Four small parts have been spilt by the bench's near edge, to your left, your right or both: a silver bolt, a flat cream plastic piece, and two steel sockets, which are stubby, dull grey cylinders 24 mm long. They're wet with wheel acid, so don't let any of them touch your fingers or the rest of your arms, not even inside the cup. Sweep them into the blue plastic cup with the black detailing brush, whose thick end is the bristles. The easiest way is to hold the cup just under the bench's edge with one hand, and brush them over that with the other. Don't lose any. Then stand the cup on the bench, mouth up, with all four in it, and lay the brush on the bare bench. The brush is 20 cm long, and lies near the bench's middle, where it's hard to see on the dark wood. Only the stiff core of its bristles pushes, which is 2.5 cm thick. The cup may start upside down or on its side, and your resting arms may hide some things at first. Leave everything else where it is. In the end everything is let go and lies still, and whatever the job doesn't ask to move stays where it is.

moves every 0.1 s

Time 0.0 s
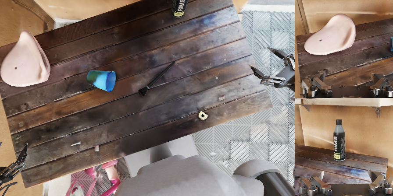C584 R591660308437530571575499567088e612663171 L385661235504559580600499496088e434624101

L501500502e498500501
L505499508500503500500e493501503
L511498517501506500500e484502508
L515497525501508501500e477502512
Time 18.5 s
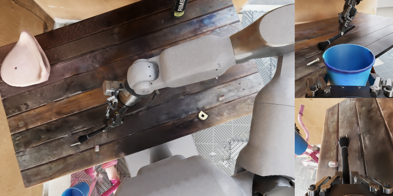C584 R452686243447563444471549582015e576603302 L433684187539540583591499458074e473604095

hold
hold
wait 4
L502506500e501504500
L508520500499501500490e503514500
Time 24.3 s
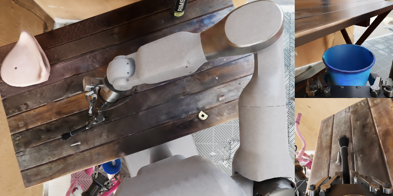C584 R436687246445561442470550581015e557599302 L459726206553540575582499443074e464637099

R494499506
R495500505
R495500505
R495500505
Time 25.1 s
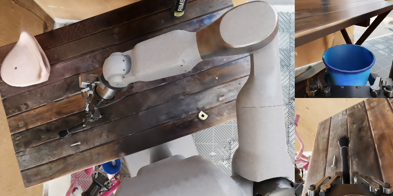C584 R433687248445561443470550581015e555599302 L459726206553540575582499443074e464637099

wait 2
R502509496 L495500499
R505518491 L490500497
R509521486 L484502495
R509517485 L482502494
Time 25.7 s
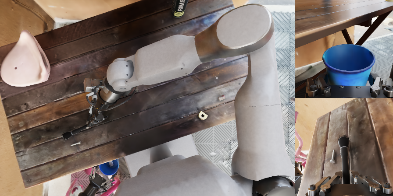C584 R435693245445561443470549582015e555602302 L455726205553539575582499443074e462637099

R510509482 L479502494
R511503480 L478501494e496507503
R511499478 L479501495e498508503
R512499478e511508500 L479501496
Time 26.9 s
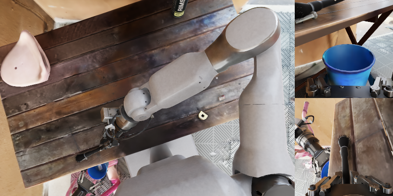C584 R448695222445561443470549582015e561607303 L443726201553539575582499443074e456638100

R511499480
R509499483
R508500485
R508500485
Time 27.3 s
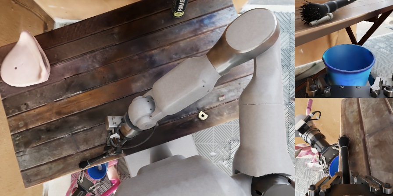C584 R452695216445561443470549582015e562608303 L443726201553540575582499443074e456638100

R508499485
R508499486
R504490497e501489500
R500484506e504482500
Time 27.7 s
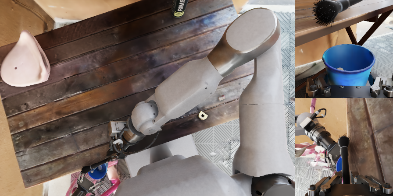C584 R454693212446561442470550581015e562607303 L443726201553540575582499443074e456638100

R497486510
R498489507
R498489507
R498489508
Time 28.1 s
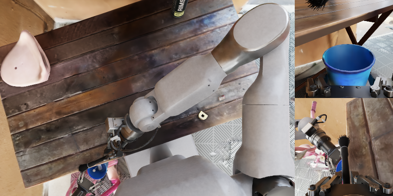C584 R453688215446561442470550581015e563603303 L443726201553540575582499443074e456638100

R498491507
R498493506
R498495505
R498495506
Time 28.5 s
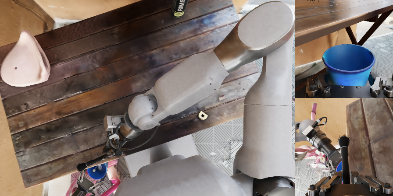C584 R452686216446561442470550581015e564601303 L443726201553540575582499443074e456638100

R499495506
R498495506
R498495505
R499496504
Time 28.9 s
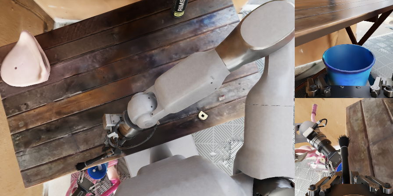C584 R452684218445561442470550581015e565600302 L443726201553540575582499443074e456638100

R499498503
hold
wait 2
R496500505501502501490e500500500
R486502516502506502490e498500500
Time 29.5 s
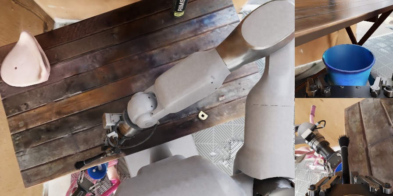C584 R450684220443561444471549582015e565599302 L443726201553540575582499443074e456638100

R473504532504512504490e495500500
R464507548506519504490e491500501
R461508562508524504490e489501501
R462507575509528505490e488501501
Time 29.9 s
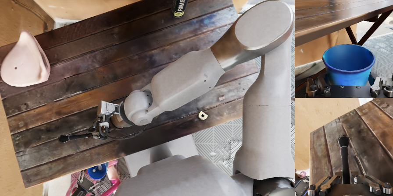C584 R434686242426560470495539592015e561599302 L443726201553540575582499443074e456638100

R468507587509532504490e487501501
R480509595508534502490e486501500
R493508597508536501490e485501500
R507508596508537500490e485502500
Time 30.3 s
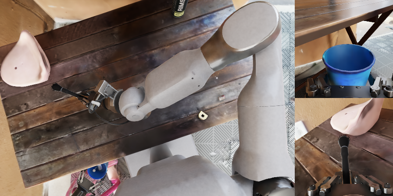C584 R426688282421558520542528586015e556600302 L443726201553540575582499443074e456638100

R519508586506535500490e486502500
R529509575504533499490e487501499
R534509562503529498490e489501499
R532507547503524498490e491501499
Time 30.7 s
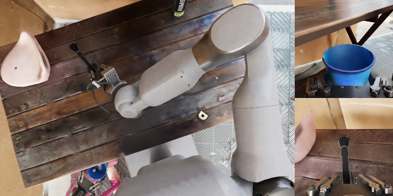C584 R437691313439556556577523560015e551600302 L443726201553540575582499443074e456638100

R527506532502518498490e492502499
R517505516500511499490e495501500
R507503506500504500490e498501500
R501502501
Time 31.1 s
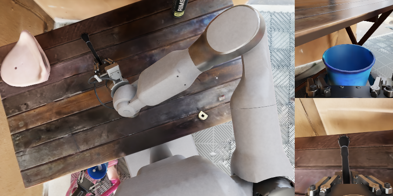C584 R443692320448556565584521549015e549600302 L443726201553540575582499443074e456638100

hold
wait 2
R500509500
R500516500
R501516499e507526502
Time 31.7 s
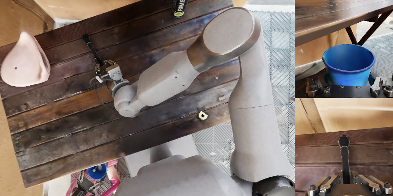C584 R443696319448556565584521550015e549603302 L443726201553540575582499443074e456638100

R501510500e511527502
R502506501
hold
R501500501500501500525
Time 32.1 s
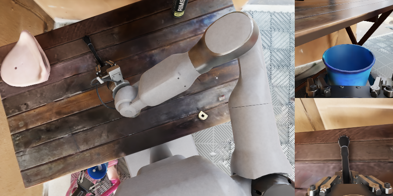C584 R443698319448556565584521549017e551609302 L443726201553540575582499443074e456638100

R501500501500500499525
R500500500500500500521
R500499500500500500506
hold
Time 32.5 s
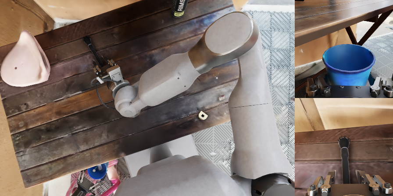C584 R443698319448556565584521549040e551609302 L443726201553540575582499443074e456638100

hold
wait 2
R505494493500500500540
R510488486500500500540
R514482477500500500536e516501501
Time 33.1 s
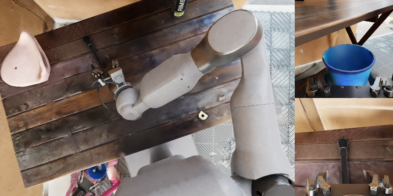C584 R446694317449556565585520549076e553607302 L443726201553540575582499443074e456638100

R517479473500500500517e519502501
R515484472498499501507
R512486476
R506491488
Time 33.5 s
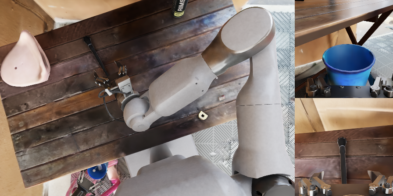C584 R453688308449557565585521549087e558606303 L443726201553540575582499443074e456638100

R500497494e503503500
Re502505500
R501502498
R500501499
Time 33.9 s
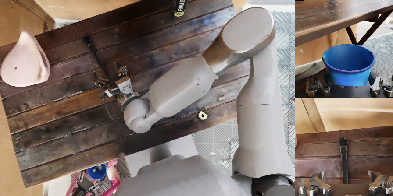C584 R452687308449556565585521549087e559607303 L443726201553540575582499443074e456638100

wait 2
L504500488
L508499477
L507493477
L503486485
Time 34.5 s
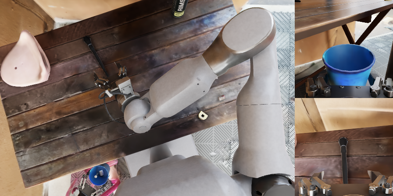C584 R452687307449556565585521549087e559607303 L445724194553539575582499443074e459633098

L502469494
L502456497
L502448497
L502446497
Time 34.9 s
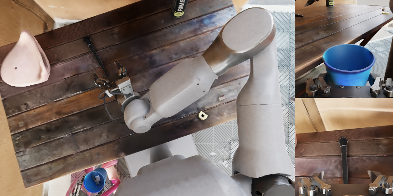C584 R452687307448556565585521549087e559607303 L445706193553539576582500443074e462619095

L502445497
L502445497
L502452497
L502459497
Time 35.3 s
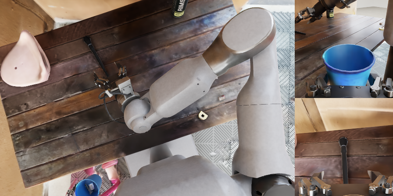C584 R452687307448556565585521549087e559607303 L446685193553539576582500443074e465603094

L502478498
L501495498
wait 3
R500499501e501499500
R498496503501499501500e505500500
